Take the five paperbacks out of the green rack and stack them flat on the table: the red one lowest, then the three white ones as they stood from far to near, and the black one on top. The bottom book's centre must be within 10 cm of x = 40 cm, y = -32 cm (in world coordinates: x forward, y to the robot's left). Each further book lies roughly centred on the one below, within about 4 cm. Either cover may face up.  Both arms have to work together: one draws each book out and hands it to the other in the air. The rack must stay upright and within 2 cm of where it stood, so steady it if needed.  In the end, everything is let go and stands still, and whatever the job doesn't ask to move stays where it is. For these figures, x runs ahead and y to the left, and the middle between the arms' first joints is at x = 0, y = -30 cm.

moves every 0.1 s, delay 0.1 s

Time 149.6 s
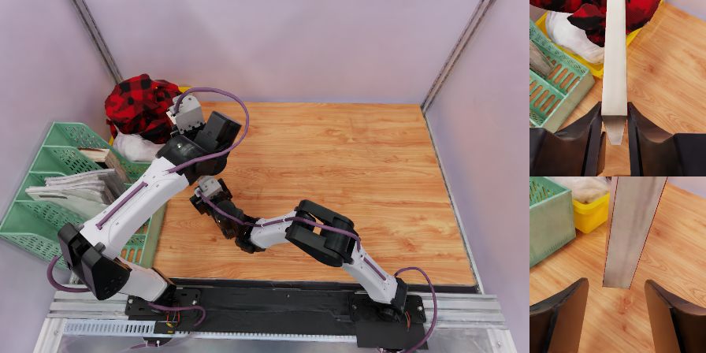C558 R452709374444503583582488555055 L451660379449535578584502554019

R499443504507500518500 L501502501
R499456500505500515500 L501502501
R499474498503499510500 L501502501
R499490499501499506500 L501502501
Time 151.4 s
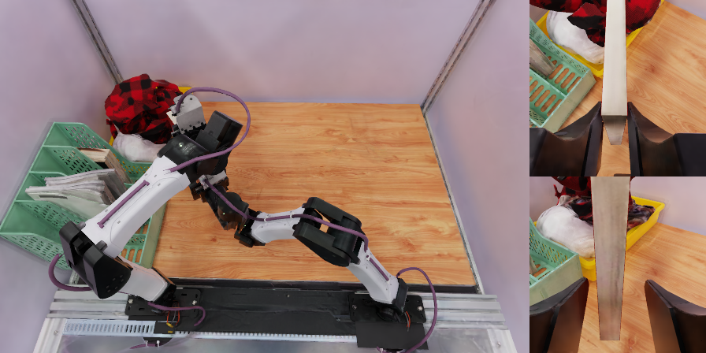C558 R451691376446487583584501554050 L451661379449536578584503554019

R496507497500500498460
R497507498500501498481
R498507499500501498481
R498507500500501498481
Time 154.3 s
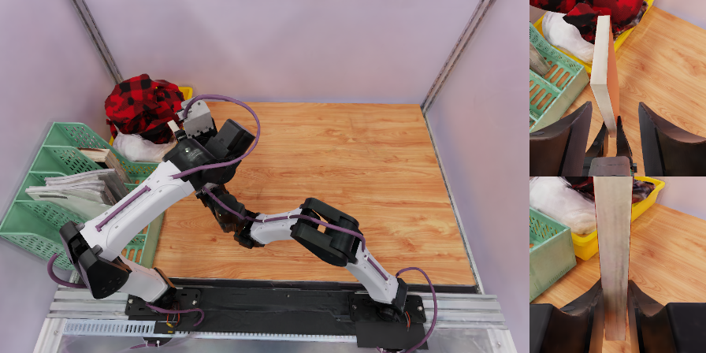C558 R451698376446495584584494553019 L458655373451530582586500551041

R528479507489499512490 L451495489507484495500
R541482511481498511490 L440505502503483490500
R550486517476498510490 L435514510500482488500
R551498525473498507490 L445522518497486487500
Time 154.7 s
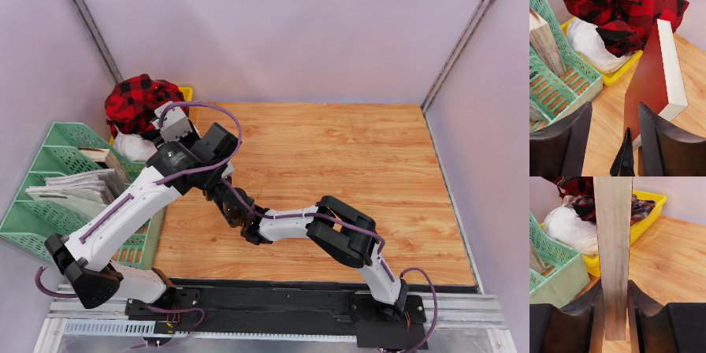C558 R456685376445491583582512556019 L443651369440526576576490564041

R548515526470497504490 L456529524495491486500
R542533523467495500490 L463533527493494486500
R537544520465493498490 L465532528494496485500
R535549518464491498490 L467530527495497485500
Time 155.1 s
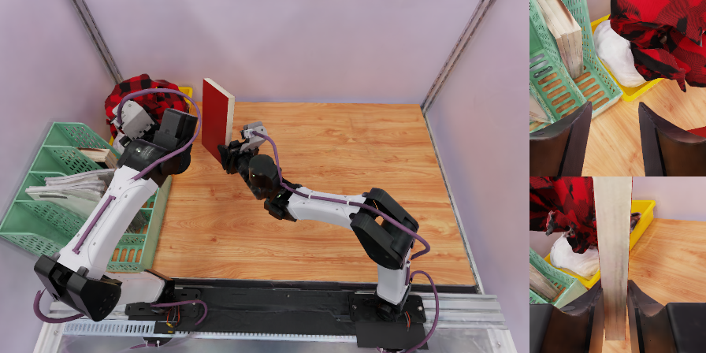C558 R472673386446499584578535551019 L424656374431535563561482577041

R536545518465491500490 L468532528495498485500
R537539519466492503490 L471534529494499486500
R536531519468492506490 L472534529494499487500
R535525517470492509490 L473532528495500487500
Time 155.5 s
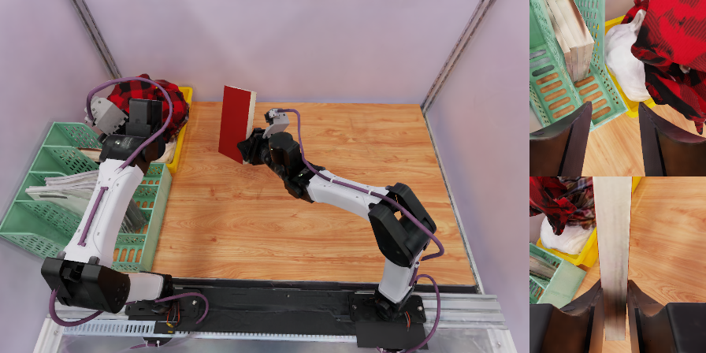C558 R484681393441522578574552542019 L411661379429544555551476583041

R535523514472492511490 L474528527497499487500
R535527509472492512490 L475523526499499487500
R536531506472492513490 L477518526500499488500
R536537500472492513490 L479514525501500489500
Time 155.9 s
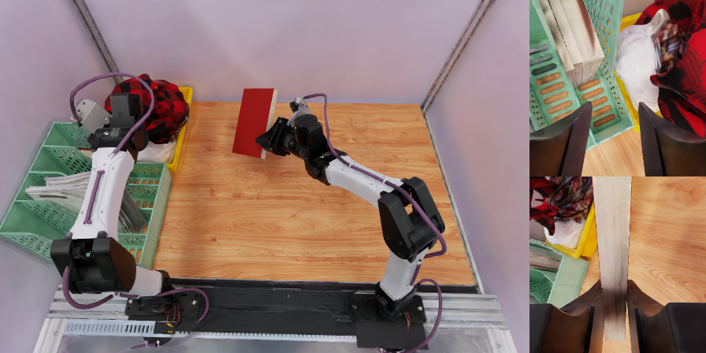C558 R497684399435532569565570530019 L400669384431554548543476587041

R537545495471492513490 L480512524501500490500
R538559485470492513490 L484511521501501491500
R539571477468491513490 L487510519501501492500
R537578470469492513490 L494507515502502494500
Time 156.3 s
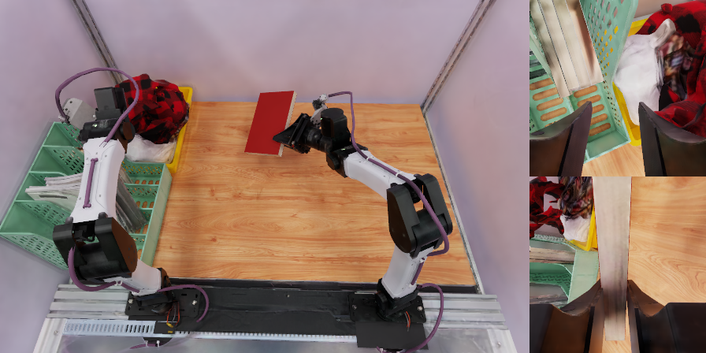C558 R510688401428534560553584516019 L393672388433559545537474589041

R534577468471492514490 L498505512502502495500
R525572472477493512490 L501503510502503496500
R518569474481493510490 L501502509502502497500
R509560480486493506490 L500502509502502497500
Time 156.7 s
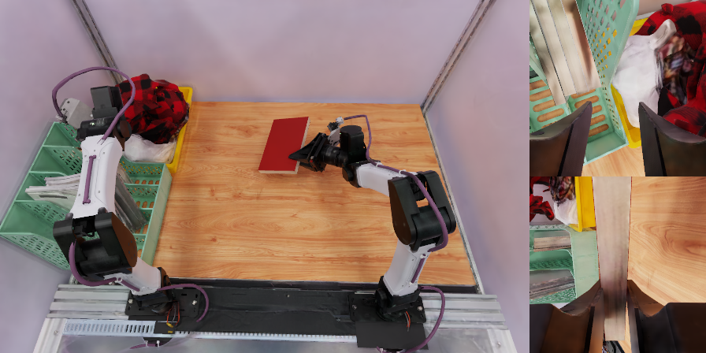C558 R521704395423537551542591497019 L392673390434560545537473589041

R504553484490494504490 L500502509502502497500
R501547487493495502490 L499502508501502498500
R502545488494496501490 L500502506
R503541487493496501490 L500501503
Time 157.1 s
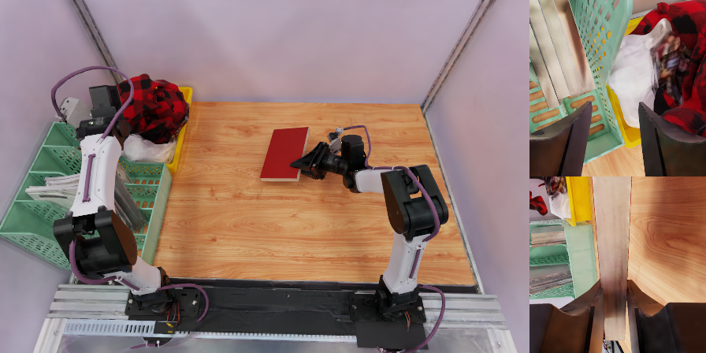C558 R522711394420535548538592495019 L392674391436561547537471588041

R503538486492496500490
R503535485491496500490
R504533485491497500490
R504534485490497499490
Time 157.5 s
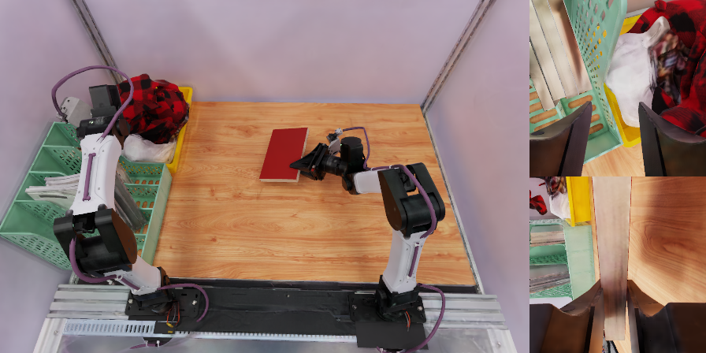C558 R521713394419533549537593498019 L392674392437561547538471588041

R504535484490497499490
R504534485489497499490
R504526489492498499490
R503513494496499499490
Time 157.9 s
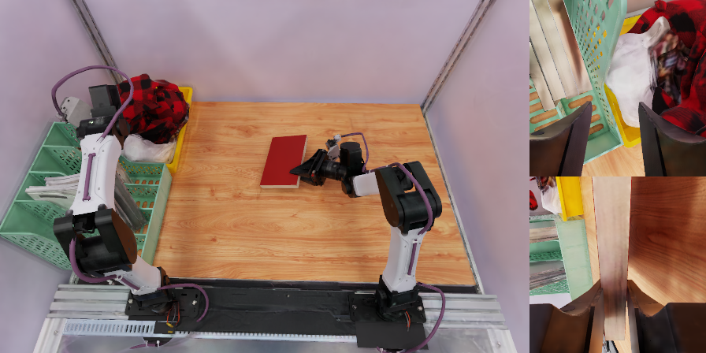C558 R522719391418536545537593492019 L392674392437561547538471588041

R502504498
R501504498
R500503498
R500503498
R500503498
R500503498
R501503498
R500503498
R500503498
R501503498
R500502499499500499540 L491504499500499500489
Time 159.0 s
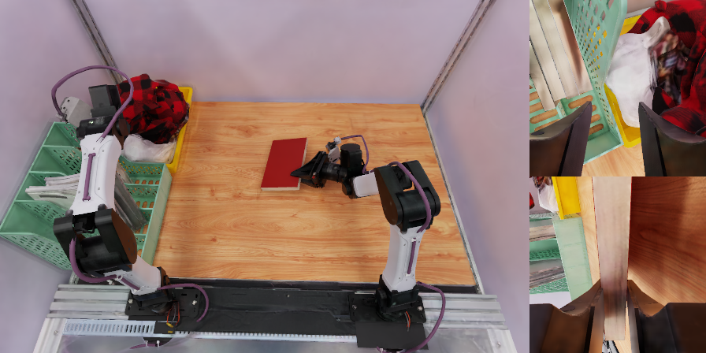C558 R522720391418536544536593491019 L392674392437561547538471588041

R500500500499500499540 L481509499500498500489
R500500501498500499540 L479511499500499500492
R499496503499501501509 L484515501
R503494503500501502505 L496519503498503498500
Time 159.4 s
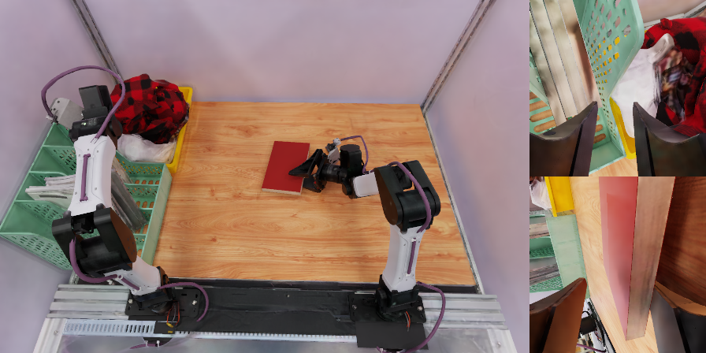C558 R523722389418539542539592491061 L385673391434559546535470589030

R506492504 L503521504498504498500
R516491502 L505521503498503497500
R525491501500502502500 L505522502498503497500
R533489498499502502500 L505521501498503497500
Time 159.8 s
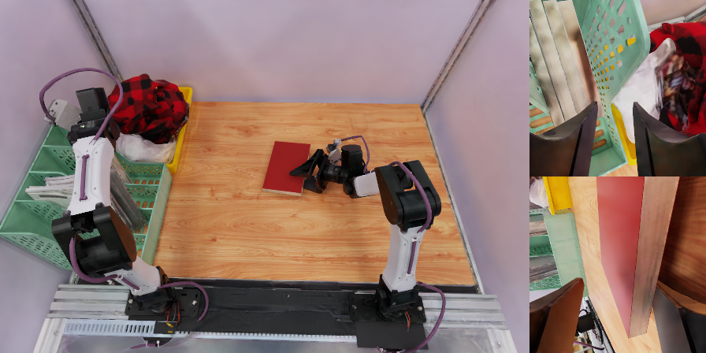C558 R525723389418539542540591491064 L384675391434559546535470589030

R535483497 L505520501498502498500
R528468495501500503500 L505518502498503498500
R522458494500499503500 L505515503499503498500
R511449494500499503500 L505513506502506498500
